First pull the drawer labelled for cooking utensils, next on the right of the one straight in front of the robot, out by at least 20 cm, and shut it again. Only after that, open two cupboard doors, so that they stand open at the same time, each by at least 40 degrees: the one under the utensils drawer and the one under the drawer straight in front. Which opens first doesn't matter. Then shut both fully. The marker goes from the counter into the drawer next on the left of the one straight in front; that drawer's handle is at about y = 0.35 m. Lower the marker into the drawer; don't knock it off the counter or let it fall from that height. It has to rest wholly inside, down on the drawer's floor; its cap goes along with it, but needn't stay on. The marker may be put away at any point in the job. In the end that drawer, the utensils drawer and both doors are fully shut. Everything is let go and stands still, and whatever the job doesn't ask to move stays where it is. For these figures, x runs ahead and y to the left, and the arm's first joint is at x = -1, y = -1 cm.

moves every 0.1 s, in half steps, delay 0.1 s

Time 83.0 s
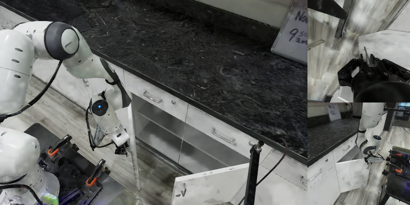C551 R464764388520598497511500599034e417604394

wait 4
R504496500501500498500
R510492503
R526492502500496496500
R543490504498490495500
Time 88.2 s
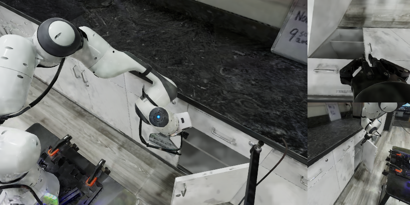C551 R529738397529589536418503557020e423607394

R515466433489494512495
R516466430488494514495
R521464421485492515500
R516468439490496511500
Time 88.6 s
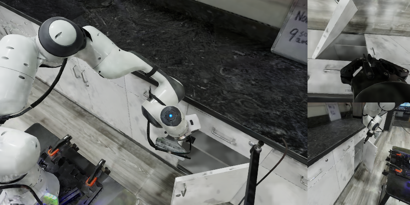C551 R533734386522593529416503554015e427606392

R522468437490496511494
R523468435487494511494e534482477
R529466427485492515495e540484476
R524470445490494511500
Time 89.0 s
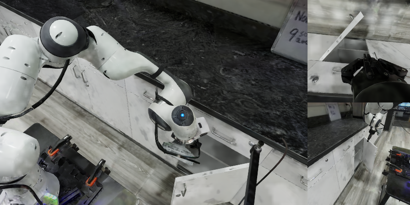C551 R536731375516596521414503550009e431605390

R528468442492494511494
R528466438489494512494
R531464428485492515494
R527472444489494512500
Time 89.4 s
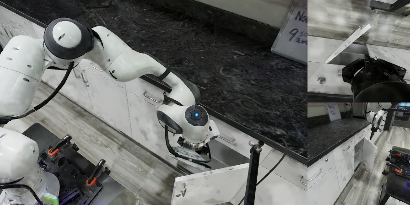C551 R540726365510598515411502546003e436604387

R530484439494494508500
R532496431499492506500
R530502430500490504490e552506466
R532516422512484499497e564504450
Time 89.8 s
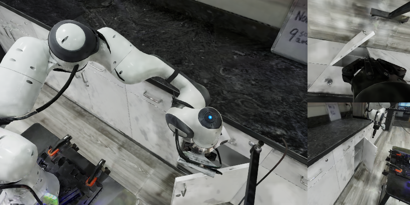C551 R544723356506599512410501544002e441603383

R534530423523480494500
R527536440529482492500
R531540444535482489500
R536538449539482486500
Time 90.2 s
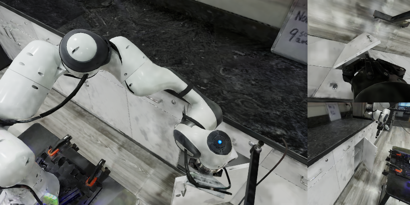C551 R548727342506598518407499538000e451604375

R535532459537484485500
R537536456540484485500
R538542452541482483500
R536540460535484485500
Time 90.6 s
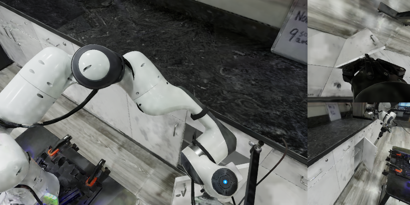C551 R551732333508593535405497530000e461606364

R531562475524488488500
R522582496516492490500
R516592513511492492500e529564466
R510604523507494495500e524570476
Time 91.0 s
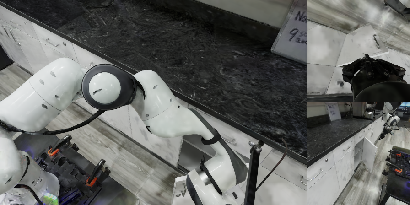C551 R554739327510588546403498526000e469611353

R509602521504496493500
R513592514501498494500
R511580508501500494500
R512566506501500494500
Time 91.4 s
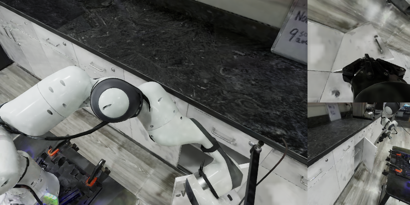C551 R554751331509587549403497523000e471618351

R512556504501500494500
R512548502501500494500
R511542501499500493500
R511540501499502493500
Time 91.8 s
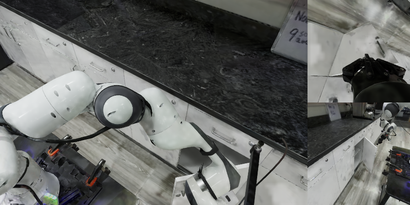C551 R554757332509587549403497523000e472623350

R509538500501502494500
R507538499501502494500
R507538499501502494500
R508532497501502494500
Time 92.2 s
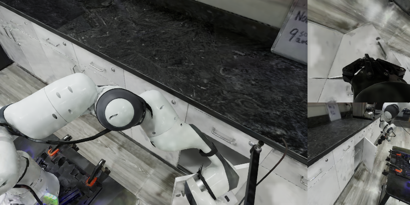C551 R554760333509587549403497523000e472625350

R508526497501500494500
R506522497501500494500
R506518497501500494500
R505518498501502494500
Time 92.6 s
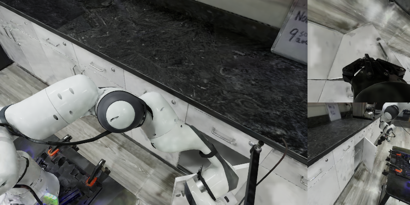C551 R554762333509587549403497523000e472627349

R505518498501502494500
R504518497
R501512498
R501506498
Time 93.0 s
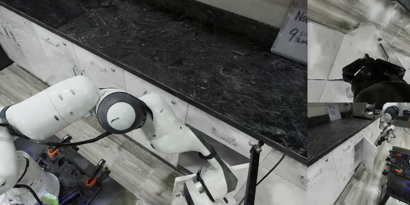C551 R555763333511586549403499524000e472628349

hold
R502496501
R502496501
hold
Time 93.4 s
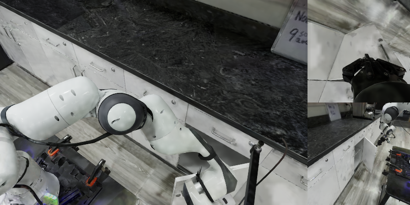C551 R555764332512586549403500524000e472629349

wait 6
R497502519500496500500
R493506539500494500500
R488512566500492500500
R481516587500492500500
R484512569497494501500
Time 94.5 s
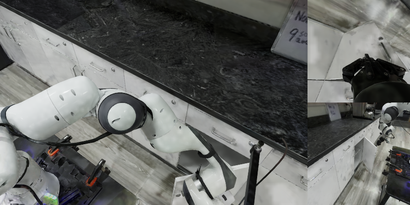C551 R555765337511586550402500522000e472629351

R485508560498502499500
R485502546500510500500
R482500556504520500500
R476498571506524501500
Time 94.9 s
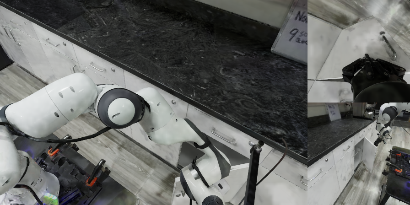C551 R554767347512586550402501521000e470629355

R476492594511528501500e482460534
R476488611513528500500e480456535
R477484621516530499500
R480482594513522500500
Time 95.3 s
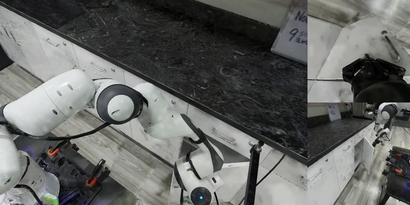C551 R553768357520583552406502533000e468627358

R488482588513522500500
R493482587512524499500
R499484592513528498500
R497486580512522499500
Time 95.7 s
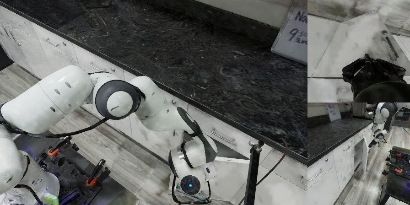C551 R553768370528579554410502544000e466625362

R505486586513522498500
R515486592513522498500
R525488599513526496500
R522490584511520497500
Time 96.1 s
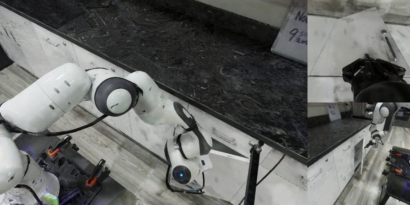C551 R554767381536576555416501554000e464625365

R527492582509520496500
R529496574509518496500
R529502565509518496500
R528506560506516497500
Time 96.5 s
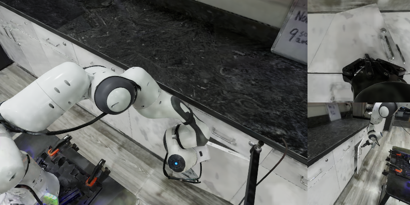C551 R557765392544572554422501562000e463626367

R522510545505512498500
R520512540504510497500
R518512534503508499500
R517512532503508499500
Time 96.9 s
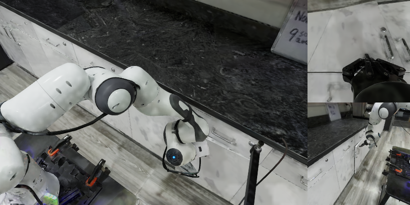C551 R560764397548570553425500567000e462628368

R516510529501508498500
R514510525500506500500
R513510527500506500500
R513510527500506500500
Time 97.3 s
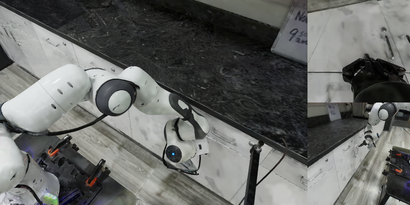C551 R562765400551569552428500570000e461630369

R512510524501506498500
R509510521
R506508519
R506506519
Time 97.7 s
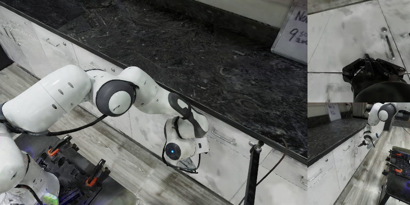C551 R563765401552569550430500572000e461631369

R506506519
R505506521
R505504521
R505502521
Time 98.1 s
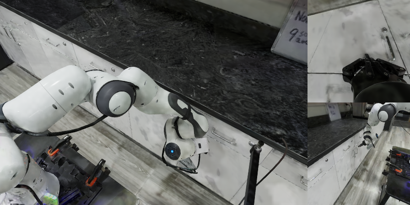C551 R563766401553569550431501572000e461632369

R506498519
R506496519
R506496519
R506494519
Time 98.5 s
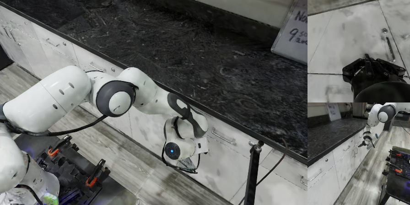C551 R563767401553569549431501572000e461633369

R506494519
R506494519
R506494519
R494486503
R481476488
R465462468504498500514
R449448446
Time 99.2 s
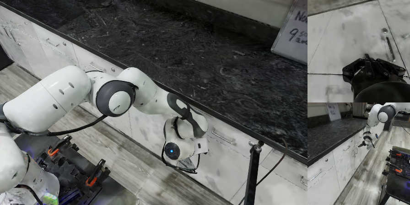C551 R563767401553569550431501572001e460632370

R438438429
R427408419499498502515
R418382419499498502512
R427398437499498502534
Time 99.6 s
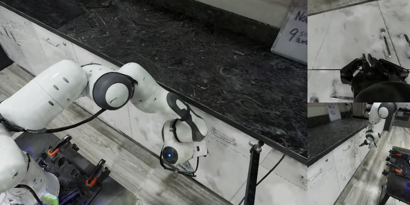C551 R560760395553568551431500572021e460624370

R419384444499498502525
R411376447498496504524
R403364443498496504540
R413392450497494505532
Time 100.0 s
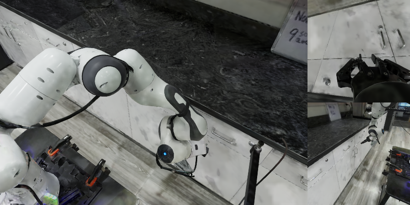C551 R557745390555567550432501573047e457608370

R409384450499494506524
R411400454499492506528
R411408454499492506519
R423434462500492504511e460410472
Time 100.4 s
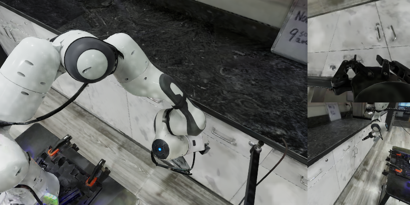C551 R552731386555567550432501574081e453594367

R430460470498494504500e467436481
R437482478497492505500
R441494483497492505500
R449498480497492505500
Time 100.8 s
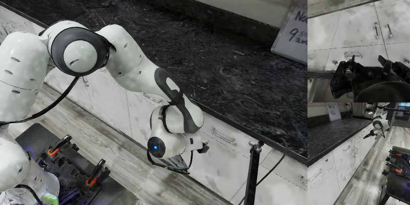C551 R549724384555567550433501574087e449587366

R455496479498492504500
R459496479498494504500
R465498480
R473502483
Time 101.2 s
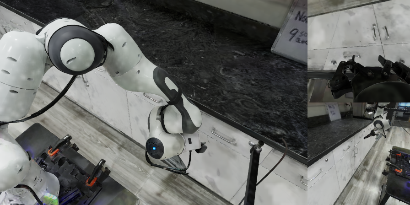C551 R546723383553567551430501572087e449585365

R481506488
R492506494
R499506497
R504506500
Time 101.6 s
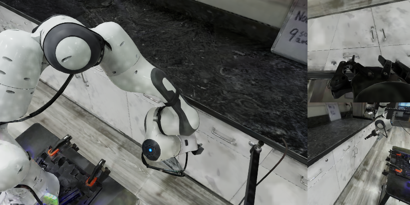C551 R542723381552568551430500571087e448583364

R506504501
R506504501
R506504501
R506504501
R506504501
R506504501
R506504501
R504506500
R503506499
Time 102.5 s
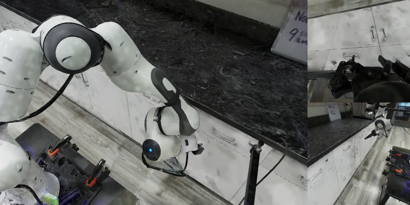C551 R543723381552568551430500571087e448583364

R500508500
R500508500
R500506500
hold
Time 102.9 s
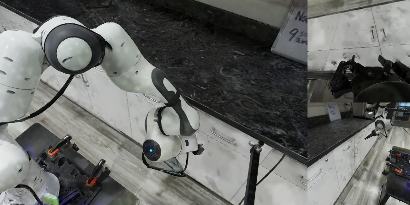C551 R543724381552568551430500571087e448583364

hold
hold
hold
hold
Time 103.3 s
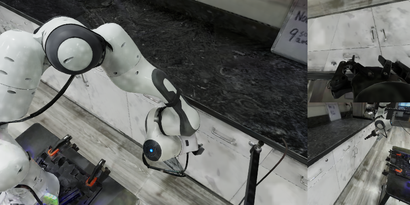C551 R543724381552568551430501571087e448584364

hold
hold
hold
hold
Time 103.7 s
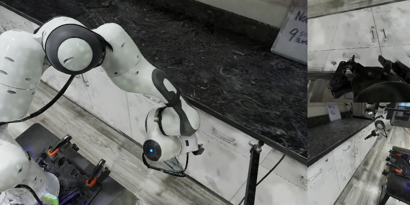C551 R543724381552568551430501571087e448584364

hold
hold
hold
hold
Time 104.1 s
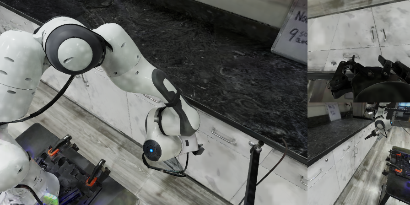C551 R543724381552568551430501571087e448584364

hold
hold
hold
hold
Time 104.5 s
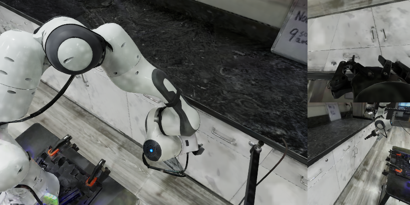C551 R543724381552568551430501571087e448584364

done
